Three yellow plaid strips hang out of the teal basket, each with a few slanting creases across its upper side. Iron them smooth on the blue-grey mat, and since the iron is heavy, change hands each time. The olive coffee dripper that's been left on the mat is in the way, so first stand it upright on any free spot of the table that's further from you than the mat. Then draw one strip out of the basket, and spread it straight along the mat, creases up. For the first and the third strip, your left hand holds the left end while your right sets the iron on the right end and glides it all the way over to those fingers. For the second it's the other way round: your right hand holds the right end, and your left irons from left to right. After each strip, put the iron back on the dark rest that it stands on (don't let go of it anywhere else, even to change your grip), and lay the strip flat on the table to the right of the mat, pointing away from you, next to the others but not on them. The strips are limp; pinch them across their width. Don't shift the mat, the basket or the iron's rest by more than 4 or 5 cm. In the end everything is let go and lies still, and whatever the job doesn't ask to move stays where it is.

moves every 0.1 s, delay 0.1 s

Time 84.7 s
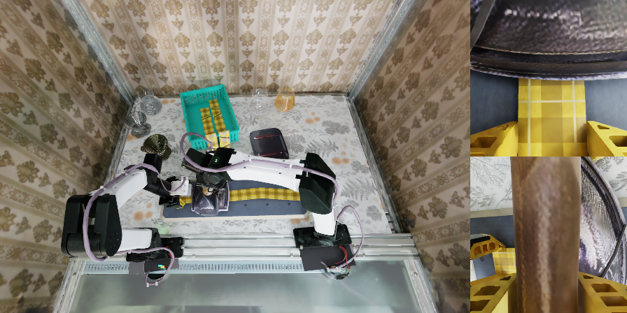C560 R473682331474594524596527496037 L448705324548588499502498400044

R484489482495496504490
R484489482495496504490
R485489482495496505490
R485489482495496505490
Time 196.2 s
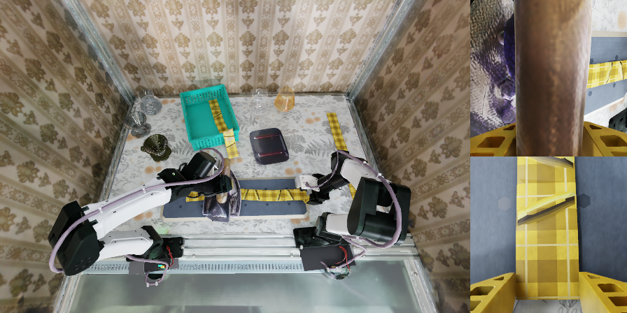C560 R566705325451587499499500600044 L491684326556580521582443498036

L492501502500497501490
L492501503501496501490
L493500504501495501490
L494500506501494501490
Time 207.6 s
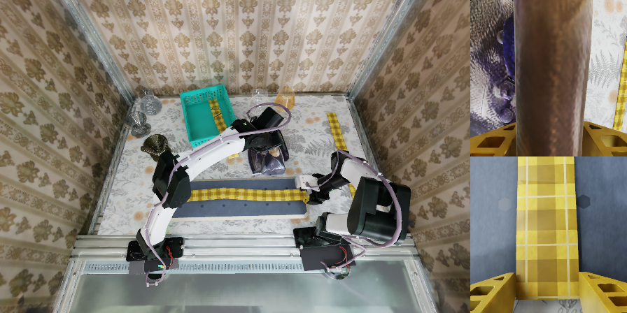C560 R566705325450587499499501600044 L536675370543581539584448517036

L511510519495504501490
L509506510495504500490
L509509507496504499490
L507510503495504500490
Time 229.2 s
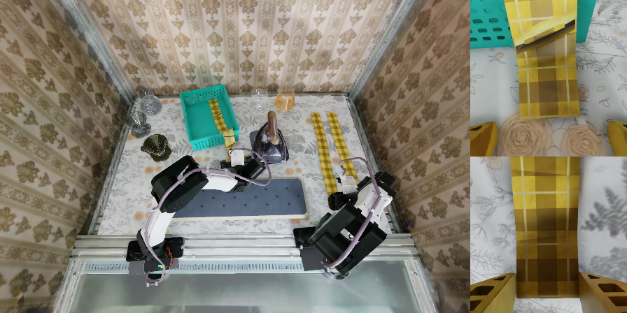C560 R597705316492597522600507505044 L497706369483551584598500520076

R511504495497501493490 L501503499
R511504495497501493490 L501503499
R511504495497501493490 L501503498
R511504495497501493490 L501503499
R511504495497501493490 L501503499
R511504495497501493490 L500502501499501499491
R512504495497502493490 L500502504499501499491
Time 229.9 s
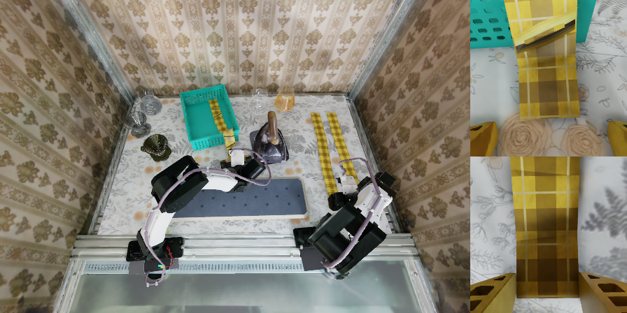C560 R597705316492597522600507505044 L497706369482551584598500520072

R512504495497502493490 L499501509499502499490
R512504495497501493490 L498501514499502499494
R511504495497501493490 L499501515
R511504495497501493490 L500500515
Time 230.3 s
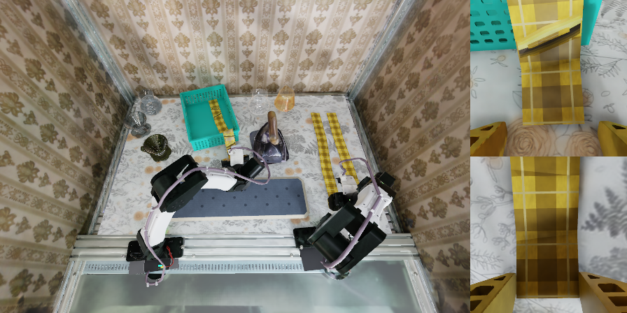C560 R597705316492597522600507505044 L496706371482552584598500521063

R511504495497502493490 L502500515
R511504495497502493490 L503501515
R512504495497501493490 L504500516
R512504495497501493490 L505501515
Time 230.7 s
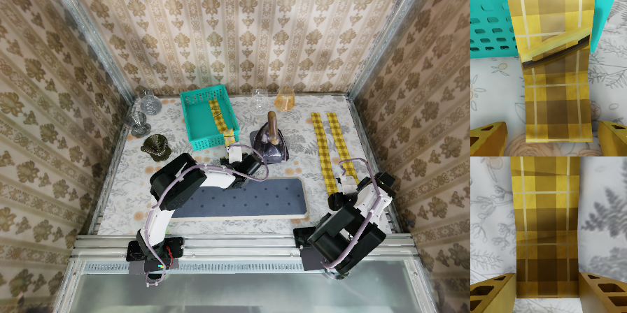C560 R597705316493597522600506505044 L494706374482552583598500521063

R511504495497501493490 L506501515
R511504495497502493490 L506501512499503500500
R511504495497502493490 L506501509499503500500
R512504495497501493490 L506501507499503499500
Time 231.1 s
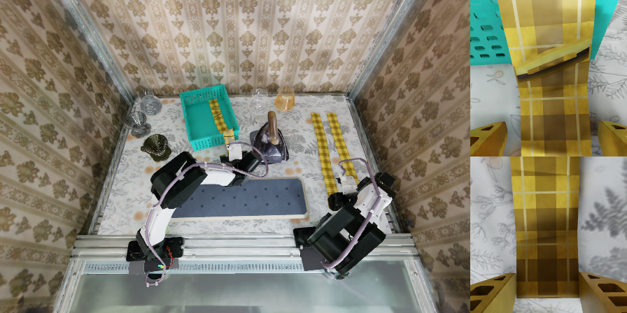C560 R597705316493597522600506505044 L495706376482552583598500521063

R512504495497501493490 L506501507
R512503495497502493490 L506501507
R511504495497502494490 L506500507
R512503495497502494490 L506500507
R512503495497502494490 L505500507
R511503495497501494490 L505500507
R511503496497501494490 L506500507
R510503496497501494490 L505500507
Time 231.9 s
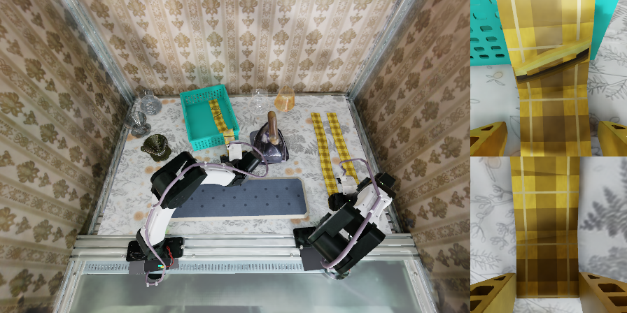C560 R597705316493597523600506505044 L495706376482552583598500521063

R510503496497502494490 L505500507500503499460
R510503496497502494490 L505500507500503499460
R510503496496501494490 L506500506500503499460
R510503496496501494490 L505501505500502500460
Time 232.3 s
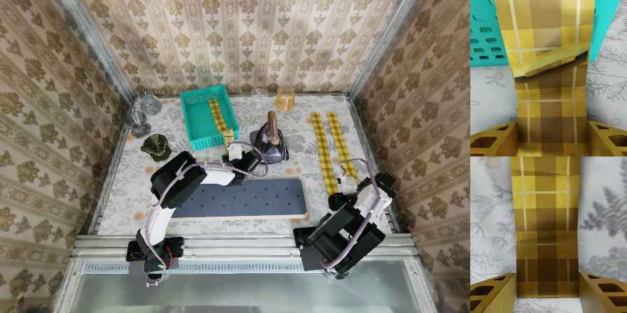C560 R597705315493597523600506505044 L494706376482552583598500521044

R510503496497502494490 L505501505500502500460
R511503496497502494490 L505501505
R509503495496502494490 L505501504
R509503495496502494490 L505501504
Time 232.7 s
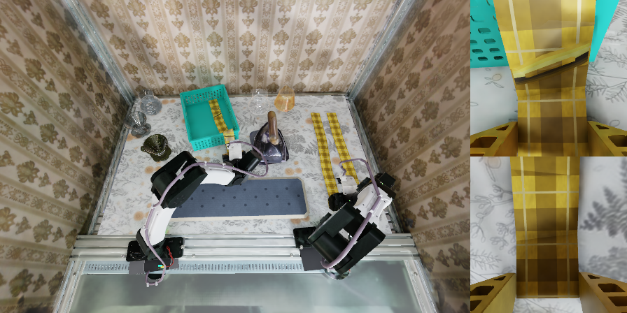C560 R597706315493597523600506505044 L495706376482552583598500521044

R509503495496502494490 L505501504
R510503495496502495490 L505501504
R510503495496502495490 L505501504
R510503495496502494490 L505501504
R510502496497501494490 L505501504
R509502496497501494490 L505492505
R509503495496501495490 L504483506502502500490
R509503495496502495490 L505461510505502500490
R509503495496502495490 L504439512508502501490
R509502495496501494490 L504417514511502500490
R509503495496501494490 L505420514512501498490
R509503495496502494490 L508428515513500494490
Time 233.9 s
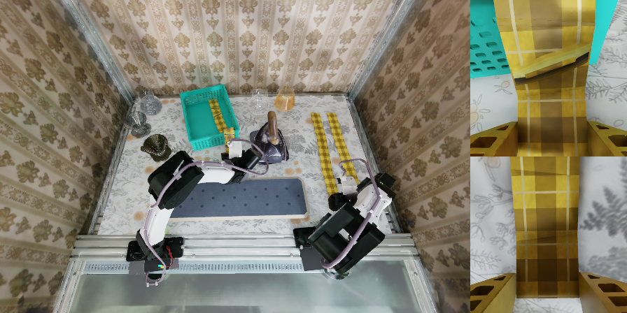C560 R597706315493597523600506505044 L494700377481553583598507518044

R509503495496502495490 L506422514515499495490
R509503495496502495490 L503410512516499497490
R509503495496502495490 L503412512516498496490
R509503495496502494490 L503420512517497494490
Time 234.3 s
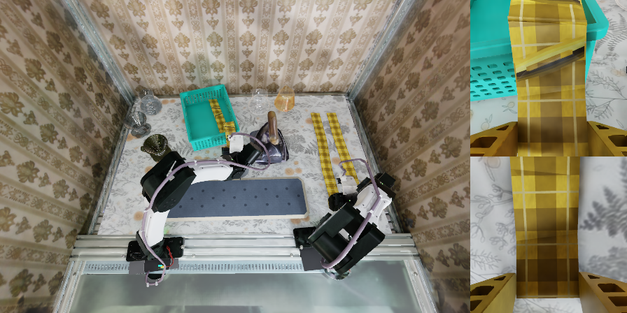C560 R597706315493597523600506505044 L495690378483550585599507515044

R509502495496502494490 L501415510517497495490
R509503495496502495490 L499406507518497497490
R510503495496502495490 L500409507518497495490
R509503495496502495490 L500418506517497493490
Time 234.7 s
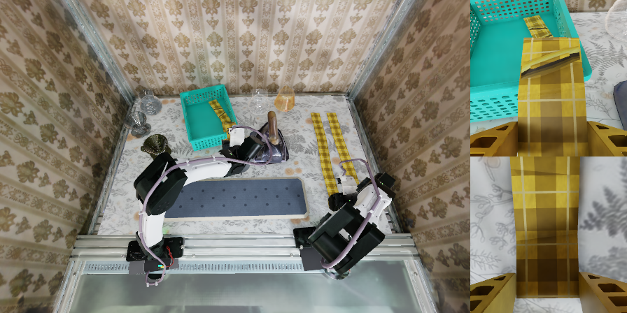C560 R597706315493597523600506505044 L496679380483545588598508515044

R509502495496501494490 L498413504517497494490
R509502496497501494490 L498426503515497495490
R509502495496502494490 L499408501518497495490
R509503495496502495490 L499415500517497493490
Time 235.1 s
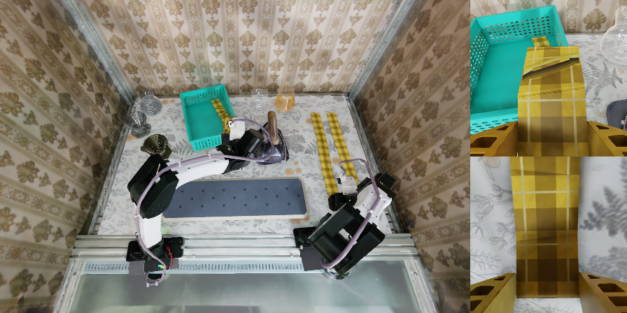C560 R597706315493597523600506505044 L496670381482541589598509515044

R509503495496502495490 L499424499516497493490
R509503495496502495490 L499414497517497493490
R509502495496501495490 L499424496515497494490
R509502496496501494490 L499428496515497493490
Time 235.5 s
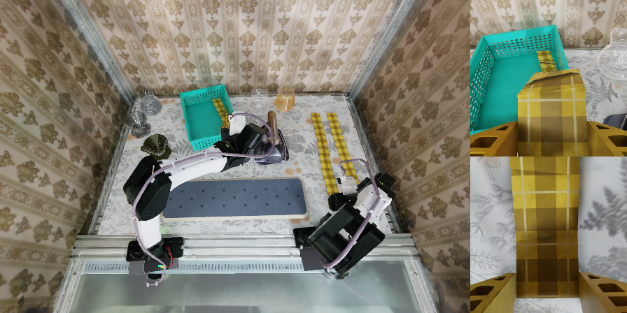C560 R597706315493597523600506505044 L497661382482537591598509516044

R509502496496501494490 L497414494517497493490
R509502495497502494490 L497421494516497493490
R509502495497502495490 L497426495515497492490
R509503495497502495490 L495412493517498491490
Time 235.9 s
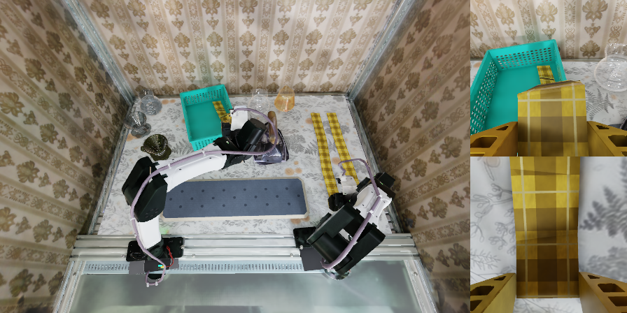C560 R597706315494597523600505505044 L497654382482533593598509516044

R509502495496502495490 L495421493515498492490
R509502495496502496490 L495426493515498491490
R509502496496502496490 L494412490516499491490
R509502496497502495490 L494420491515499492490
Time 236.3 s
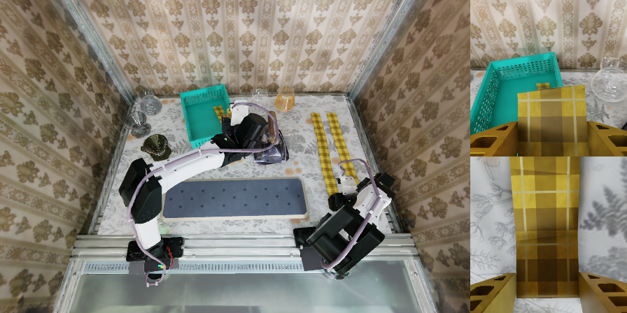C560 R597706315494597523600505505044 L498647382483531594598510514044

R509501496497502495490 L494425491515498491490
R509501496497502495490 L492413489516500491490
R509502496497502495490 L493421489515499491490
R509501496497502495490 L492425490515499490490
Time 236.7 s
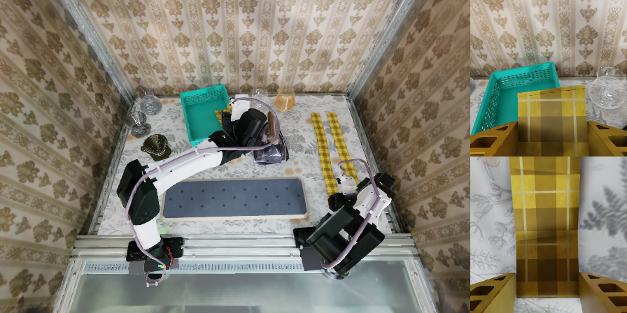C560 R597706315494597522600505505044 L499639382485527595599510512044

R509502496497502495490 L491412487515502490490
R509502496497502495490 L491420488514501490490
R509502496497502495490 L492425488514501489490
R509502496497502495490 L492414486514504489490
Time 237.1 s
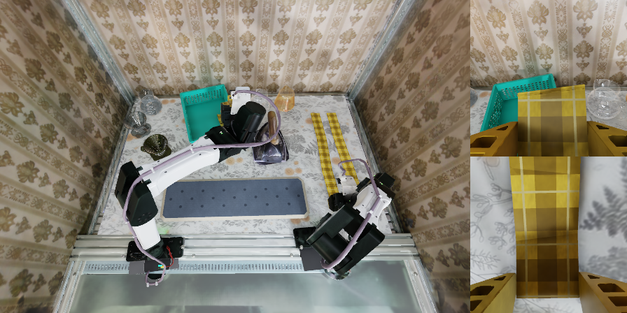C560 R597706315494597522600505505044 L499630382487524596599510511044

R509502496497502495490 L493423486513504490490
R509502496497502495490 L493428487513503489490
R509502496497502495490 L493417485513507489490
R509502496496502496490 L494424486512507489490
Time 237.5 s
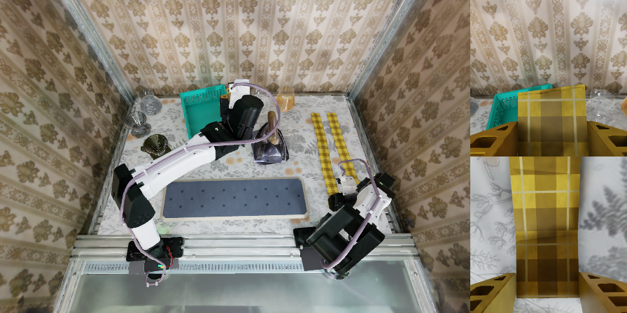C560 R597706315494597522600505505044 L499623381490522597599510508044

R509502496496502496490 L493428486512505488490
R509502496497502495490 L491418484513508489490
R509501496497502495490 L491426485512507490490
R509501496497502495490 L490429486512505489490
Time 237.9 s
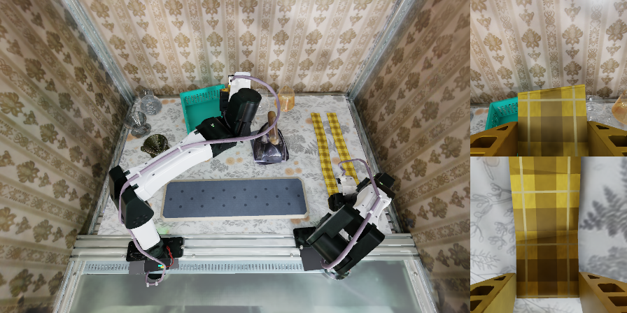C560 R597706315494597522600505505044 L501614381497519598600508501044

R509501496497502495490 L489418484513509489490
R509501496497502495490 L488425484512508490490
R509502496497502495490 L488429484512506489490
R509502496497502495490 L486419483512509489490
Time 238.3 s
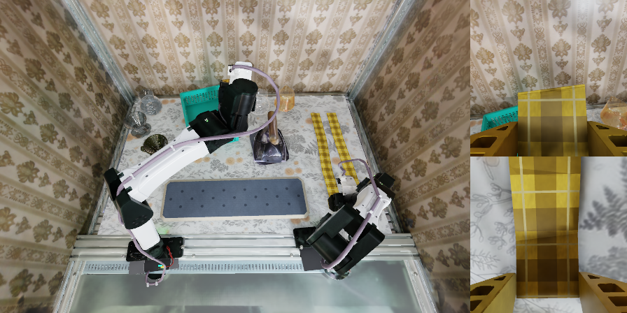C560 R597706315494597522600505505044 L502606380503517598600507495044

R509502496497502495490 L485425485511507490490
R509502496497502495490 L484430486512505489490
R509502496497502496490 L487432486511507491490
R509502496497502496490 L489425485511511493490
